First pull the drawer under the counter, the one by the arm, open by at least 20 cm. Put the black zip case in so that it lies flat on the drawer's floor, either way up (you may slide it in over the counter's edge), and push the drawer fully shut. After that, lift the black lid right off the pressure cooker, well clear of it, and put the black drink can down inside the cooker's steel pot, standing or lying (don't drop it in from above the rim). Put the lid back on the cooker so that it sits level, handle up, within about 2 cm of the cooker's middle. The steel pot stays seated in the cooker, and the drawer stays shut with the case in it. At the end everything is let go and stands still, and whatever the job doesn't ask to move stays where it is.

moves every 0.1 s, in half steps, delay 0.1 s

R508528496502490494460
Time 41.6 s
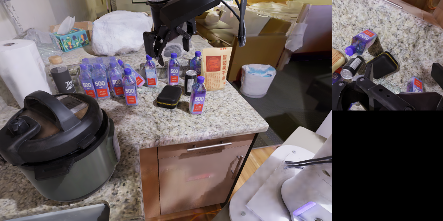C538 R506554378516596524419527448088e594460300

R516556492504482488460
R522580489506474484460
R526594487509468482460
R528598487511466482462
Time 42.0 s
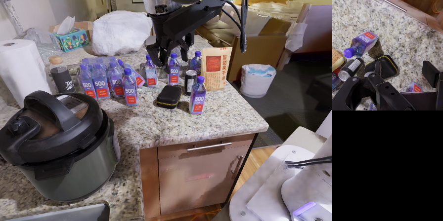C538 R508563376520594527425532442056e593460301

R528592489511464482472
R528592489511464482482
R528590489511464482491
R526590489511466482500
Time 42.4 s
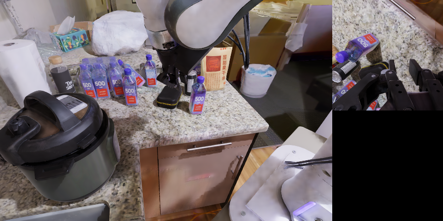C538 R513577375523591535439542432028e590460302

R526590487511466482500
R526592487511468482500
R524592489508468484500
R524594489508470484500
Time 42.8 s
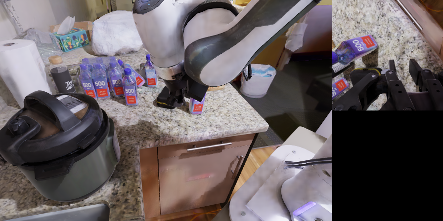C538 R517590372526586543457551425028e586460306

R524596491508470484500
R524594491508470484500
R522596489506470484500
R522598489506470484500
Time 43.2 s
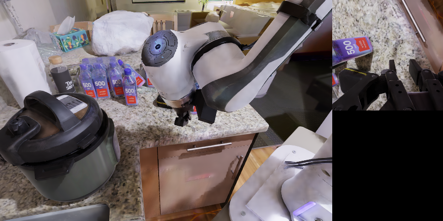C538 R521603371527581552474558423028e579462314

R520596489504470486500
R520600487504472484500
R522598487506472484500
R522592489506474484500
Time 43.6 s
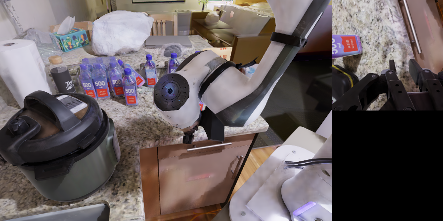C538 R525617369525578558492561421028e571466324

R514568492506480488500
R508556494506484490500
R500546500508484492500
R498540504508486492500
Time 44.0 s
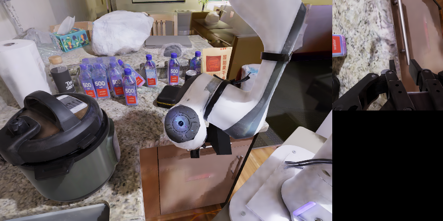C538 R528627367524576561504562422028e564471332

R500536504508488494500
R500532506508490494500
R500526506506490496500
R500522508506492496500
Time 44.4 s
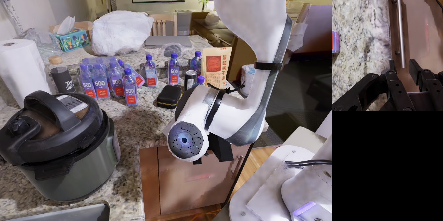C538 R529632366523574564510563423028e559474336

R500520508506492498500
R500518508508492498500
R500518508506494498500
R498512508506496498500
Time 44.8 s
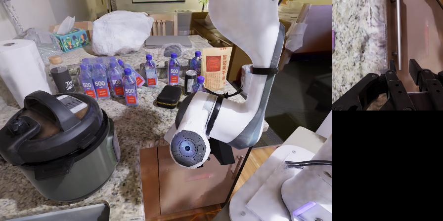C538 R530634365522573565514563424028e557476338

R496506510506498500500
R494502512506498502500
R494500512506498502500
R496498512506498502500
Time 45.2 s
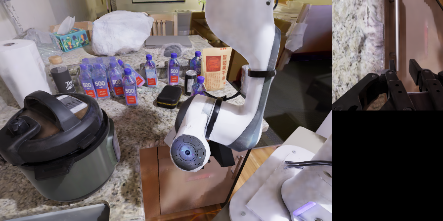C538 R530636365522573565515563424028e555478339

R496498510
R496498508
R496498504
hold
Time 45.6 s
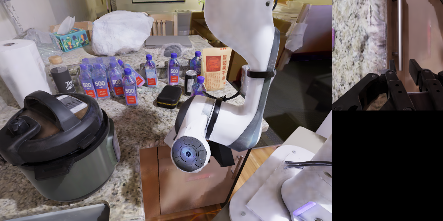C538 R529635366521571567515565426028e555478338

hold
hold
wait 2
R498524510512500502500
R495546518524500505500
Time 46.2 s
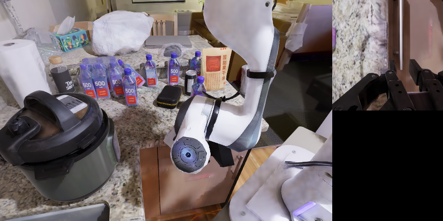C538 R529635367521570568515567427028e552480339

R491570524534500507500
R489586520534500507500
R490576512524502505500
R490570514520502503500
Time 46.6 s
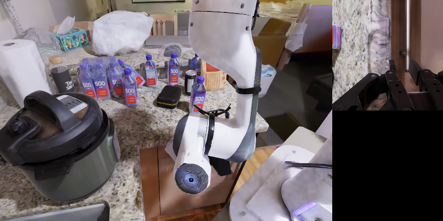C538 R528643371517558580513579440028e544489341

R489554520516502502500
R489540522514502502500
R493532522508502502500
R493526520
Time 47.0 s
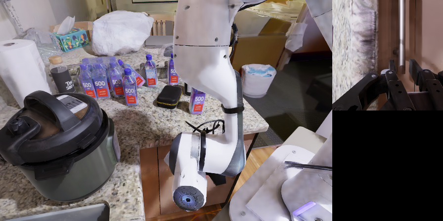C538 R527650374517552584511583446028e536499343

R495520518
R498512512
R498510510
R500510508
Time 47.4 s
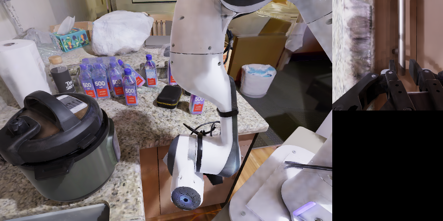C538 R526652377517551584511584447028e534503344

R500512510
R500514512
R502512508
R502510502
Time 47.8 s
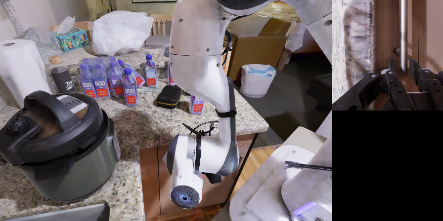C538 R526653379517551585511584448028e534504345

R502506500
R502504500
R502502500
hold
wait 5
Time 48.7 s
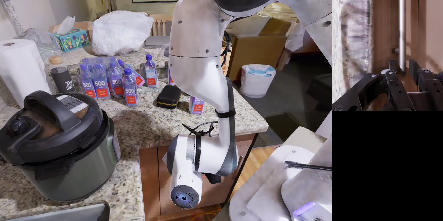C538 R526654379517551584511584447028e534504345

hold
hold
hold
hold
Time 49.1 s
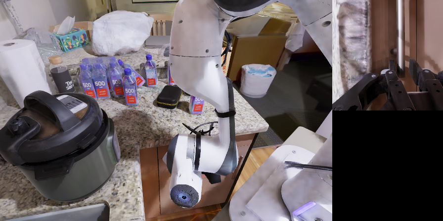C538 R526654378517552584510584446028e534504346

hold
R500498502500500498472
R500496502500500498472
R500496500500500500475
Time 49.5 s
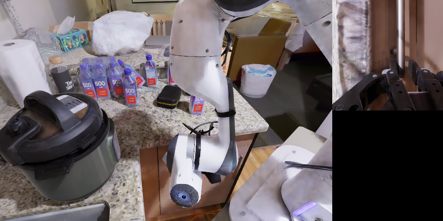C538 R526654379518552584511583446015e534504346

R500498496500500500485
R500498494500500500487
R500498494500500500487
R500498494500500500487
R500498494
R500498494
R500498494
R500498494
R505500470486500496490
R512500444472502493490
R516502420460502489490
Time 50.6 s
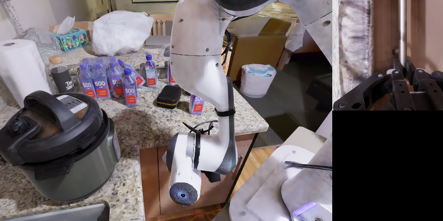C538 R526654379519553583512582444013e536503347

R521502401450504489490
R523502387450504487490
R523502383450504487490
R523502387460504489490
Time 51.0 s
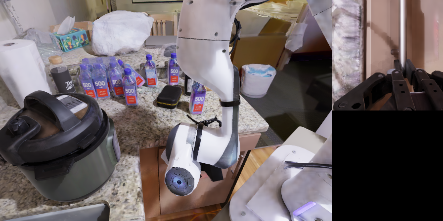C538 R528654368525568569515568428013e540497348

R521502397470504489490
R519502409478504491490
R514502430484504494490
R514502440486504496490
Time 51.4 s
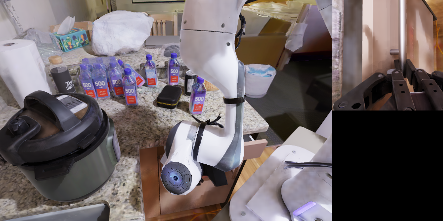C538 R530654358529574561517559421013e542495348

R512502446486502496490
R511502450488502496490
R511502450488504496490
R511502450488504496490
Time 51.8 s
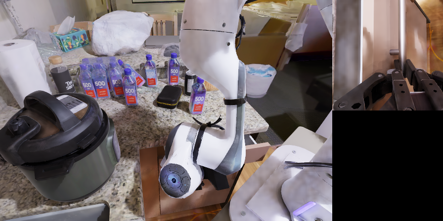C538 R531654355531575559517556419013e542495347

R511502450488504496490
R511502450488502496490
R509502454490502498490
R509502460492502498490
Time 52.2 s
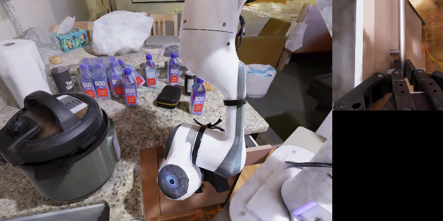C538 R532654352532576557518554418013e542495347

R507502466492502498490
R507502470492502498490
R507502472494502498490
R507502472494502500490
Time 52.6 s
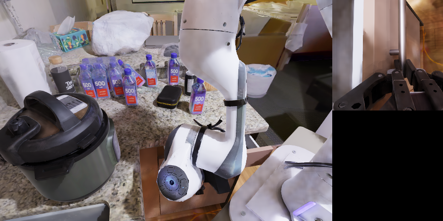C538 R532654350533576556518553417013e542495347

R505502474494502500490
R505502480
R502502488
R502502494
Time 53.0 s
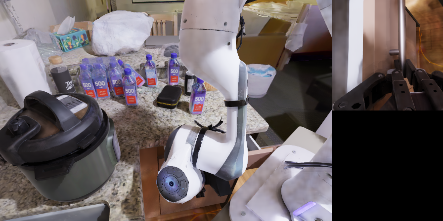C538 R533654348534577554518551416013e542494347

hold
hold
hold
R496484486498498504540
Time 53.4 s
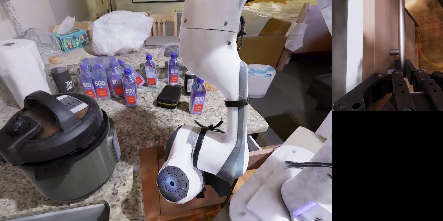C538 R533654347533577554517551416013e542494346

R493466470496496508540
R483440463494492514540
R477416469494490516537
R462402507487488520528
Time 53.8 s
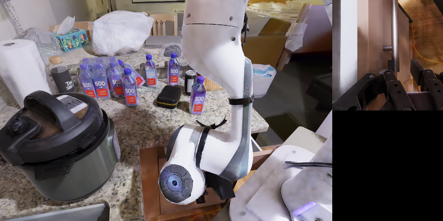C538 R530651339529583549517546413041e546489344

R451394551483486522519
R447422593479488519510
R453452613478490515500
R467480603482492509500
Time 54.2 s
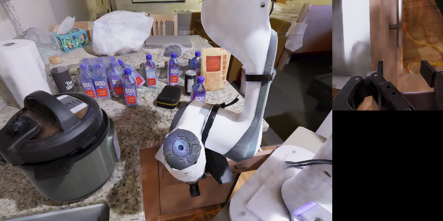C538 R521641344516591538518535408060e556479342

R480528573484494506500
R485564548484494504500
R487566530490494502500
R494564494482504495500
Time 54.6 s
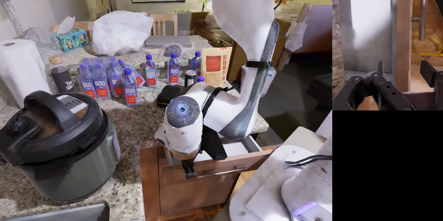C538 R518643350512595528518526405060e561479347

R499556466474514493500
R502540442468522491500
R506526432466526489500
R508518434470522489500
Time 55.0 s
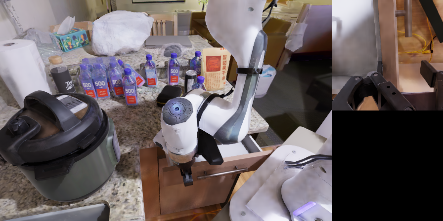C538 R518648343516598514510512401060e559483352

R512518414468522489500
R517516400464524489500
R517518404466520489500
R517518396464522489500
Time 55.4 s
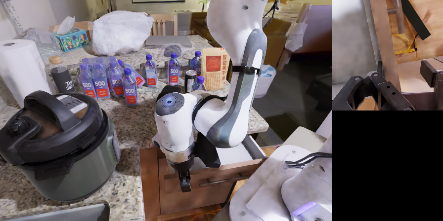C538 R519647334520598499499499400061e561484355

R517520396462522489500
R517520400462520489500
R500500500500500500500
R500500500500500500500
